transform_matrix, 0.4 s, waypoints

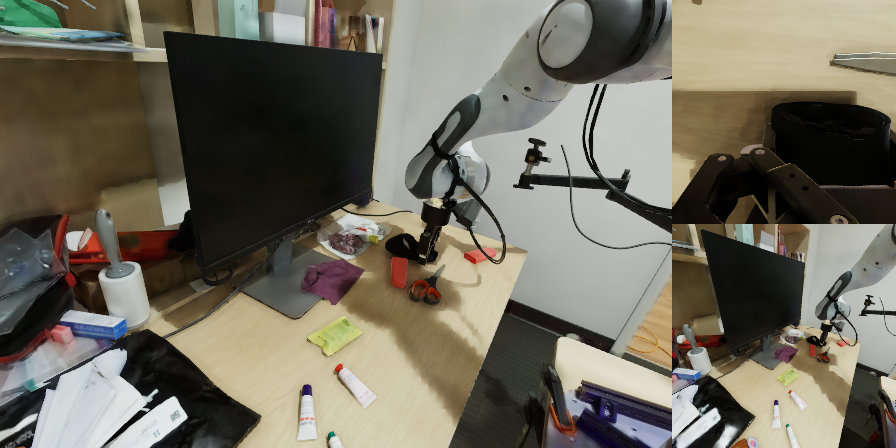R 469 -443 8, 0 0 -100, -7 100 0, 71. Camera 248 398 507, 47 -76 -45, -82 -56 8
matrix: -0.997 -0.075 0.003 0.469 -0.075 0.997 0.000 -0.443 -0.003 -0.001 -1.000 0.008; gripper: 0.071

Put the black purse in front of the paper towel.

matrix: -0.998 -0.068 -0.008 0.470 -0.068 0.998 0.000 -0.445 0.008 0.001 -1.000 0.007; gripper: 0.088
